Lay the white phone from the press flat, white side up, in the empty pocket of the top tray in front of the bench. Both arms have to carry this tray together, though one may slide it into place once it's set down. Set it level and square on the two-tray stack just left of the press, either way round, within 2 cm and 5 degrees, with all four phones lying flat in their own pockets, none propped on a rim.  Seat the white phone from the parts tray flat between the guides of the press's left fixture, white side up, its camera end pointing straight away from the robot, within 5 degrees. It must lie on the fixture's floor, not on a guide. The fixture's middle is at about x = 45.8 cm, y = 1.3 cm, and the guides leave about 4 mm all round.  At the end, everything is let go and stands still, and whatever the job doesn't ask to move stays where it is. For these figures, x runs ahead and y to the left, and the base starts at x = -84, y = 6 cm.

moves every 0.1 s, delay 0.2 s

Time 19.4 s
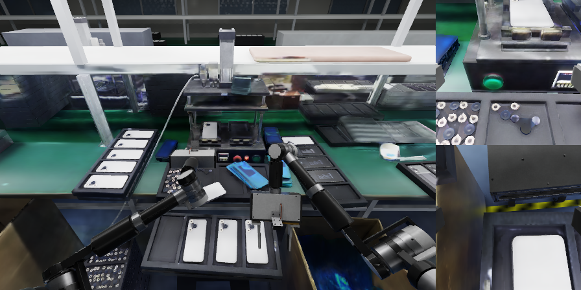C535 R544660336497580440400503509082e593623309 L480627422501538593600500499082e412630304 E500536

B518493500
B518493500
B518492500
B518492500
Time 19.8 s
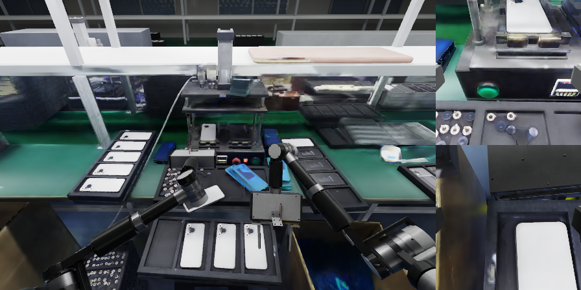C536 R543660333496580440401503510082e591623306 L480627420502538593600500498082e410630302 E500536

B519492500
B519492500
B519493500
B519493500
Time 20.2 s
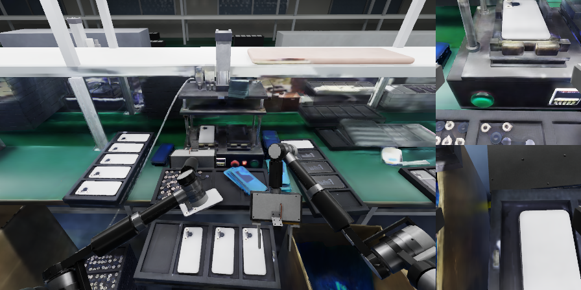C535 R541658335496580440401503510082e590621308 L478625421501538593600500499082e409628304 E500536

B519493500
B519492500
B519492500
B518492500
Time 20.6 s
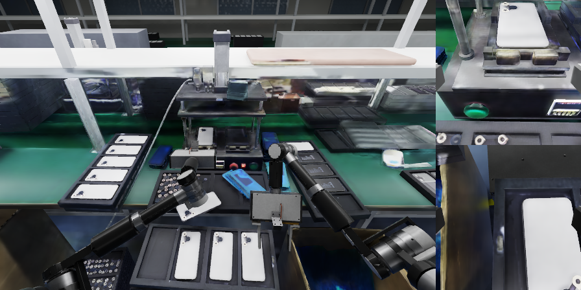C536 R540661336496580440401503510082e589624309 L478628422502538593600500498082e408631305 E500536

B518492500
B514494500
B509496500
B505498500
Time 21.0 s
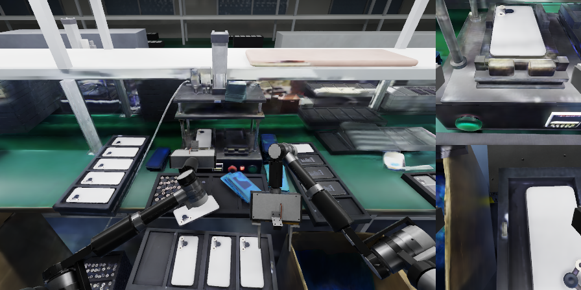C535 R542658337497580440400503509082e591620310 L479624423501538593600500499082e409628305 E500536

hold
hold
hold
E500572
E500572
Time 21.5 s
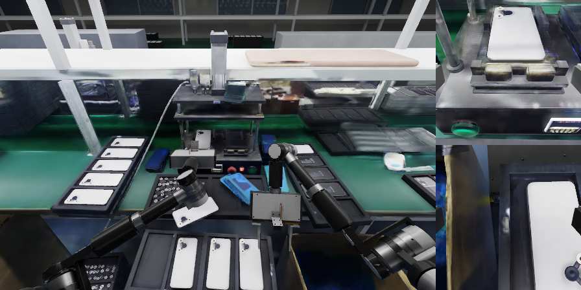C535 R544658335497580440400503509082e593621309 L480625421500538593600500500082e412628303 E500539

E500530
hold
hold
L501501505e500498502
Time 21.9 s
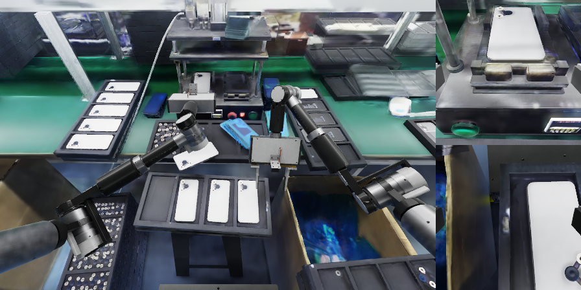C549 R547653335497580440400503509082e595616308 L483620420501538593600500500082e414623303 E500550

L504503517e504490508
L507504531e509481515
L508504542e512474520
L505505547e514468522
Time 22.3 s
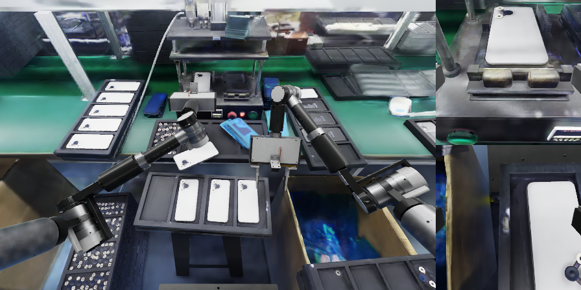C549 R547653335497580440400503509082e595616308 L484622427500538593600500500082e416619306 E500550

L501503545e515467521
L498501540499499500500e514468518
L496500531e512473514
L497499518e507483509
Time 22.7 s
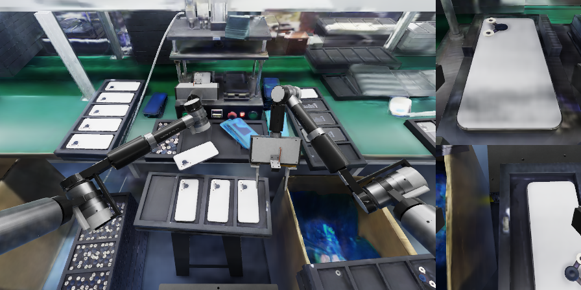C549 R547653335497580440400503509082e595616308 L485625446500539592600500500082e421608313 E500550

L499500507e503493503
hold
hold
hold
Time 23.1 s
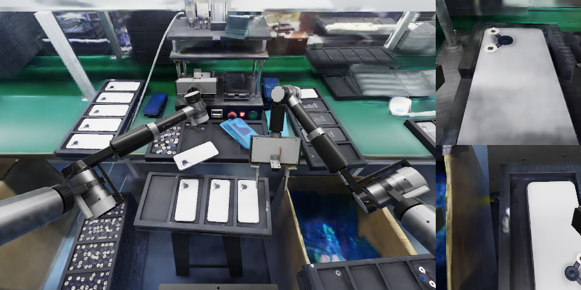C549 R547653335497580440400503509082e595616308 L484624451499539592600500501082e424602316 E500550

hold
L501502501
L502504502
L502504503499500500500
L502504502
L502503502
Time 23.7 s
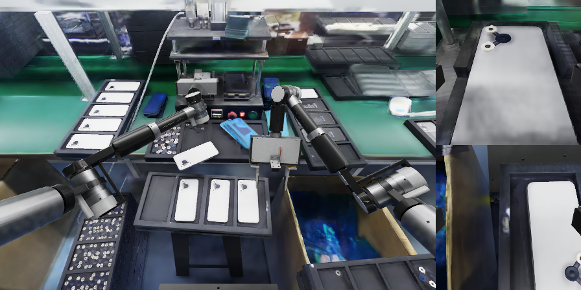C549 R547653335497580440400503509082e595616308 L485626451499539592600500501082e425602316 E500550

L502503502
L502502501
L500502501
L500503500e497497502
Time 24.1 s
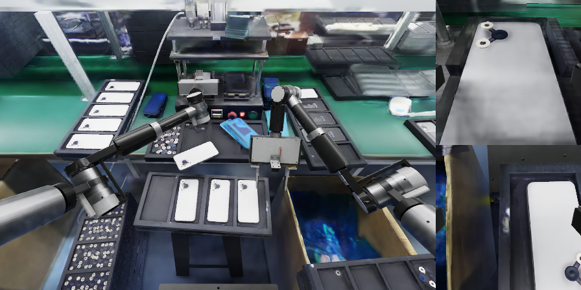C549 R547653335497580440400503509082e595616308 L485627452499540592600500501082e426601317 E500550

L500503500
L500502500
L499503500
L499502500
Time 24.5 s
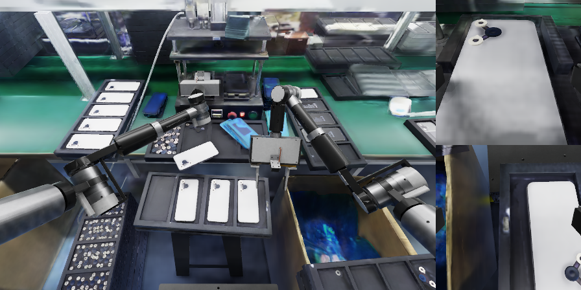C549 R547653335497580440400503509082e595616308 L487628452500540592600499500082e426600317 E500550

L499502500
L500503500
L500503500
L500503500
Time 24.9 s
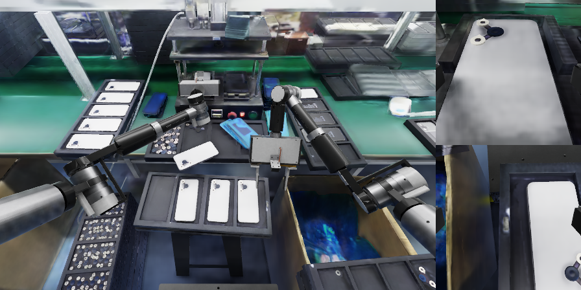C549 R547653335497580440400503509082e595616308 L486628452500539592600499500082e426600317 E500550

L500502500
L500502500
L500503500
L499503500
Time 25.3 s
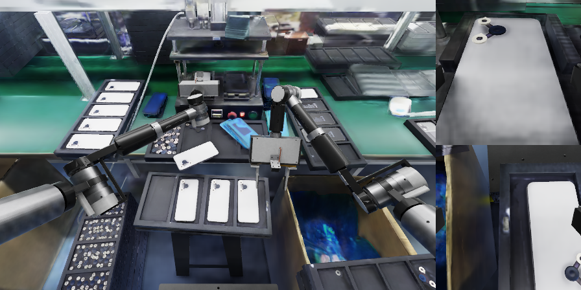C549 R547653335497580440400503509082e595616308 L486629452500539592600499501082e426600317 E500550

hold
hold
hold
hold
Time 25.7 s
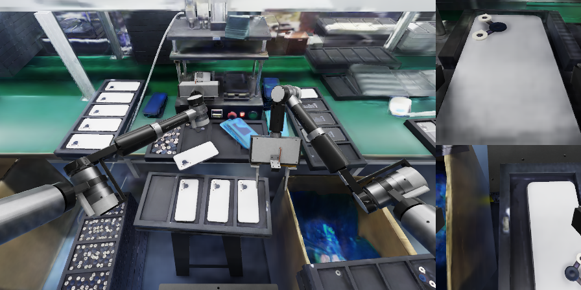C549 R547653335497580440400503509082e595616308 L486630452500539592600499501082e426600317 E500550

hold
L500501500
L500503499
L499502499
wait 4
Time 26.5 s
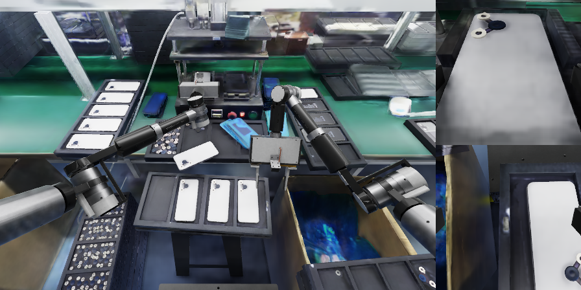C549 R547653335497580440400503509082e595616308 L486630452500539592600500500082e425601317 E500550

L500500500500501500460
L500500500500501500460
L500500500500500500460
L500499500500500500460
L500491500500500500460
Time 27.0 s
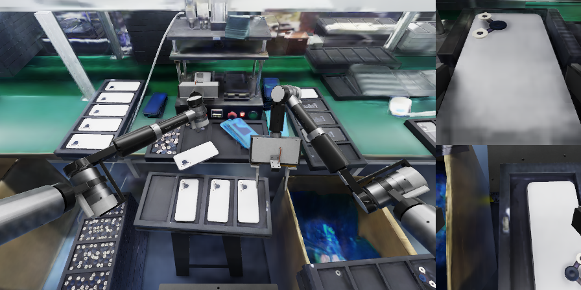C549 R547653335497580440400503509082e595616308 L486630452500539592600499500074e425601317 E500550

L500483500
L501481497
L501483495
L501491497
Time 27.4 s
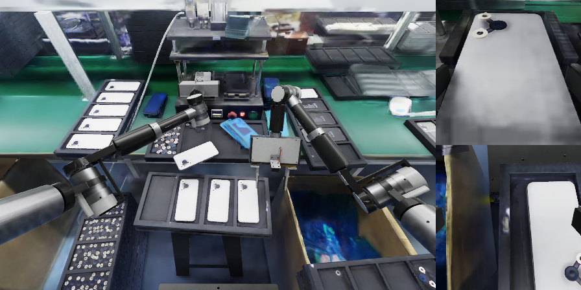C549 R547653335497580440400503509082e595616308 L486626451500540592600499500074e425601317 E500550

L500497499
hold
hold
hold
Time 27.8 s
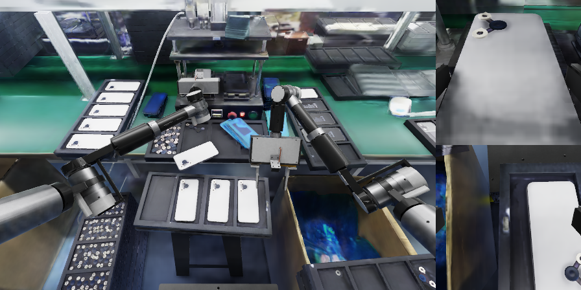C549 R547653335497580440400503509082e595616308 L486624450501540592600499500074e423601317 E500550

L501499497e499503499
L504500489501501501490e497511495
L507500477503501502490e494522489
L507500465505500503490e492532482
L506498455506500502490e490538476
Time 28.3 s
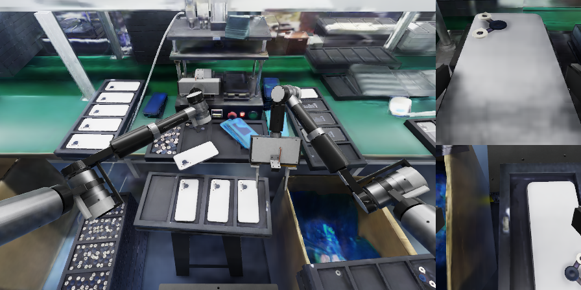C549 R547653335497580440400503509082e595616308 L487622446500537593600501500074e422606314 E500550

L501494447507499501490e488542471
L494491441507498500490e488543466
L487488439506496498490e488541463
L480487440506495496490e489537463
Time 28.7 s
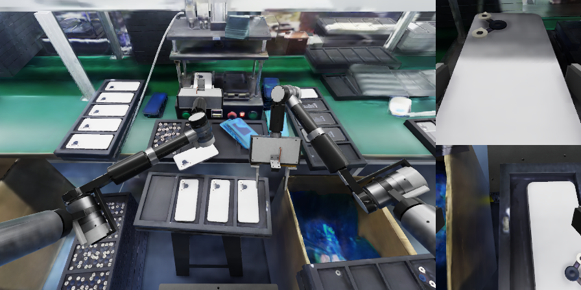C549 R547653335497580440400503509082e595616308 L487619424497527596600503502074e418621303 E500550

L476487444505495496490e489532464
L474489452503494496490e491526468
L478491463502495496490e494519475
L487496478501497497490e496511484
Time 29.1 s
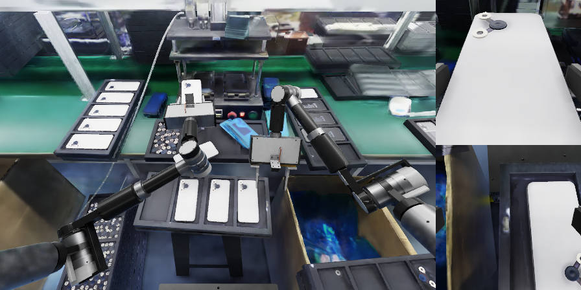C549 R547653335497580440400503509082e595616308 L476613401489521597599497512074e414634290 E500550

L495499491e497505493
L499500498
hold
hold
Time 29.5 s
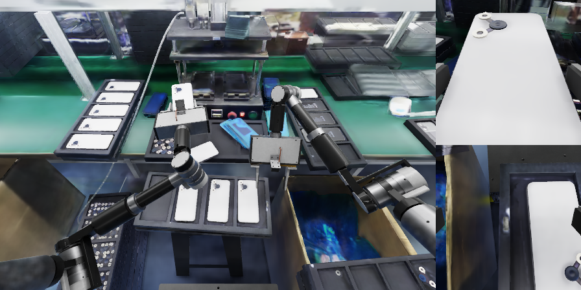C549 R547653335497580440400503509082e595616308 L473612395487521597599495514074e413639284 E500550

hold
L499503497e498503496
L496512490e497509485
L492524480501498499490e497517470
L489536469500497498490e497524455
L487543458500497498490e497526442
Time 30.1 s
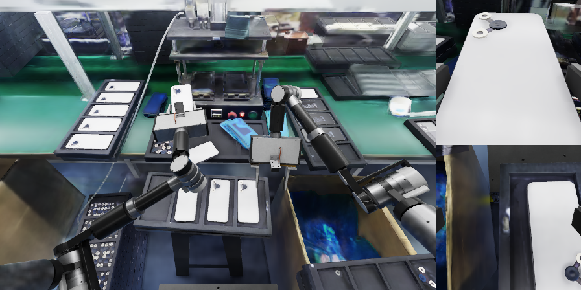C549 R547653335497580440400503509082e595616308 L471616391486519597599494515074e412642277 E500550

L484547448500496497490e496526430
L483549440499496498490e496522421
L483546434499496499490e496516415
L483541430499496500490e496508412
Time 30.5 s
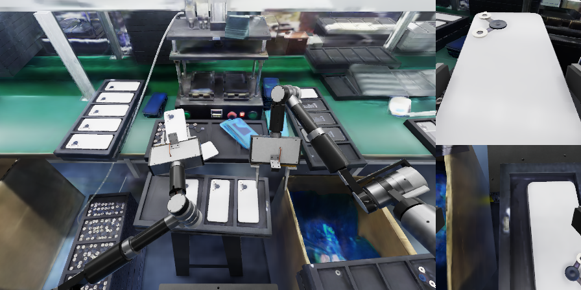C549 R547653335497580440400503509082e595616308 L465633371482518597597490520074e411651251 E500550

L484534428498497500490e496500412
L485527429498497501490e496492415
L487520434499498501490e497486422
L490515442498499501490e496483432
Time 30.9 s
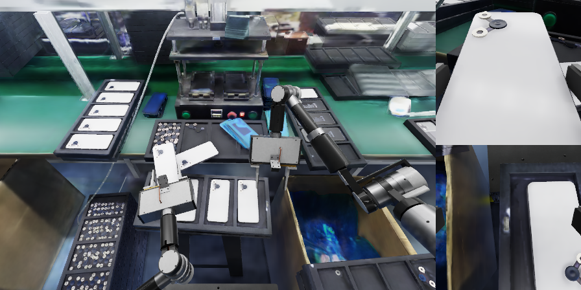C549 R547653335497580440400503509082e595616308 L458646342476518595596491525074e409652216 E500550

L492510452498499502490e497482446
L495506464e498485460
L497503479e499490477
L499501492e500496491
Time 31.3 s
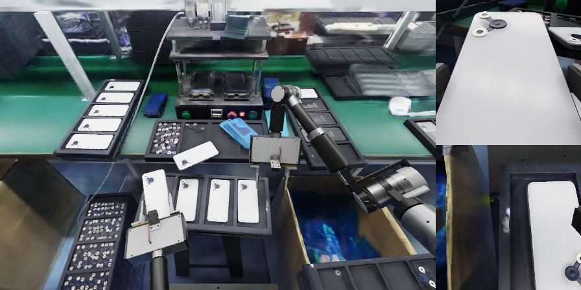C549 R547653335497580440400503509082e595616308 L455651321475519595596493527074e408647193 E500550

hold
hold
hold
hold
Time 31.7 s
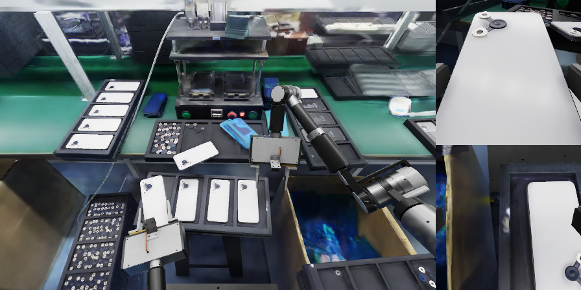C549 R547653335497580440400503509082e595616308 L455651319475520595596493527074e405645190 E500550

L499507503499502501490e492501502
L496523510497509501490e472503508
L491538518494516502490e449503516
L484544522493518502490e435501523
L479538524494518502490e433497527
L479527521495515501490e442494525
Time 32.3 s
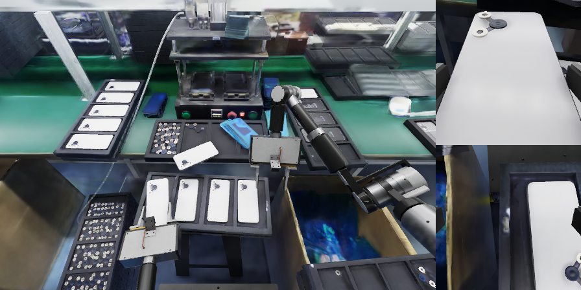C549 R547653335497580440400503509082e595616308 L451668327497528596600495504074e388645196 E500550

L484514514497509501490e463494517
L492504507499503501490e485497508
L498500502
hold
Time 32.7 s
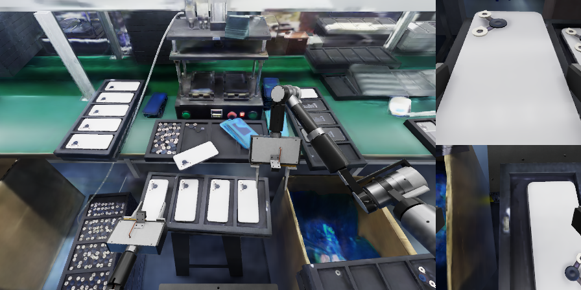C549 R547653335497580440400503509082e595616308 L445673331508532594600497493074e373644202 E500550

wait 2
L501503504
L502506507
L502506508501500500490
L501505508
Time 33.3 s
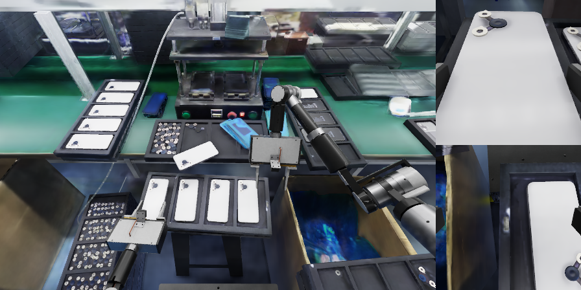C549 R547653335497580440400503509082e595616308 L446675333508532594600497493074e373644203 E500550

L501504508
L501504507
L501504506e497501509
L501502503501501500490e495500507
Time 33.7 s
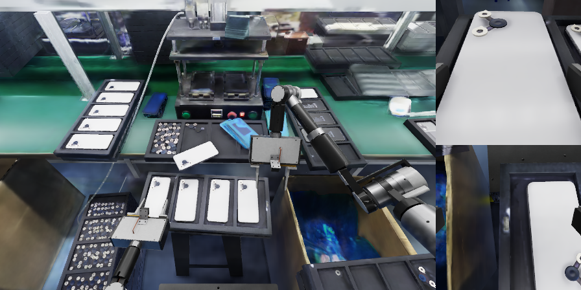C549 R547653335497580440400503509082e595616308 L447677336508532595600497493074e374645206 E500550

L501502502
L500505501
L501505501
L500504501
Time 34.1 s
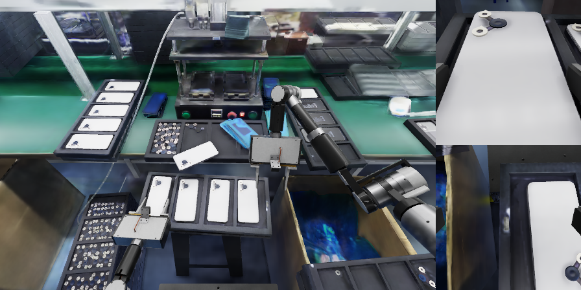C549 R547653335497580440400503509082e595616308 L447678337509531595600497492074e373646208 E500550

L500503501
L500504501
L500504501
L500503501
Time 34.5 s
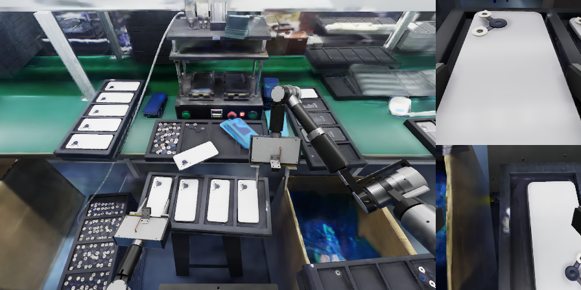C549 R547653335497580440400503509082e595616308 L447680337509531595600497492074e373646208 E500550

L500502501
hold
L500500501
L500500502
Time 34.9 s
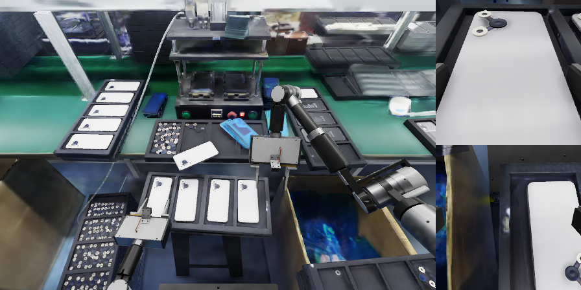C549 R547653335497580440400503509082e595616308 L447680338509531595600497492074e373646209 E500550

L500501503e497501507
L500501503e497501507
L501499503
L500500502
L500500502
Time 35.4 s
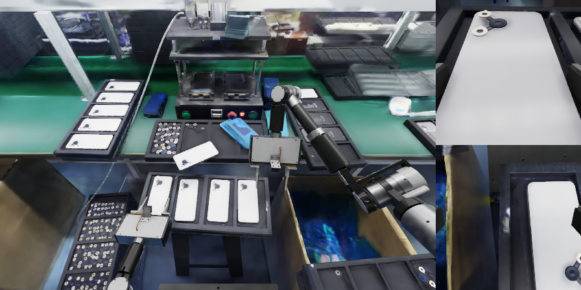C549 R547653335497580440400503509082e595616308 L447680339509530595600497492075e373646211 E500550

L500500503
L500500503
hold
hold
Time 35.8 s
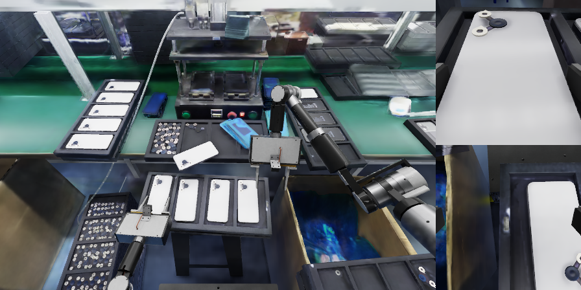C549 R547653335497580440400503509082e595616308 L447680340509530595600497492075e373646211 E500550

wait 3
R501500500500500500460 L500499500500500499514
R501501500500499500460 L500499500500500500506
R500504501500499500474 L500494499499498500500
R500506501500500500486 L500488497
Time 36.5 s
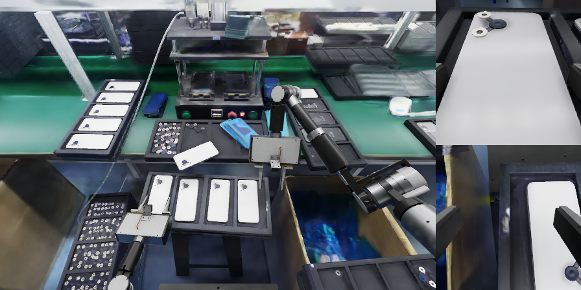C549 R547653335497580440400502508047e595616308 L447680340509530595600496492081e373646211 E500550

R501506501500500500494 L501487497500498499500
R502506501 L501490493498492499500
R501507501e495504496 L501491489495486498500
R501505501e494504496 L503495492497490497500
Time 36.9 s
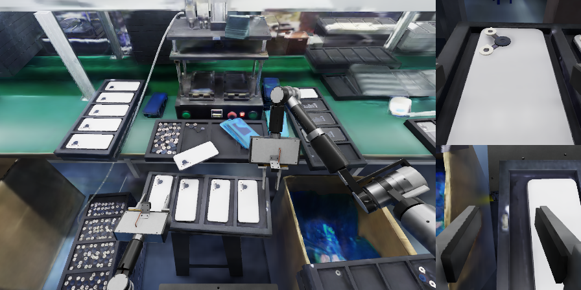C549 R547655335497580440400502508034e595616308 L446675339502531595600497499081e378647209 E500550

R499505499 L503496493497490498500
R501506500 L501496491496486498500
R501507501 L504497490496484496500
R501506501 L503501490496483497500
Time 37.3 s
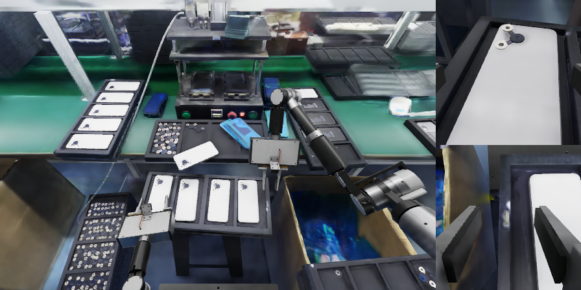C549 R547658336497580441400502508034e594617307 L447673335483538591598494521081e397649204 E500550

R501506501 L504501491496483496500
R501506501 L503501492496483496500
R501506501 L502501491496483496500e537500512
R501506501 L503500491496484496500e530500517
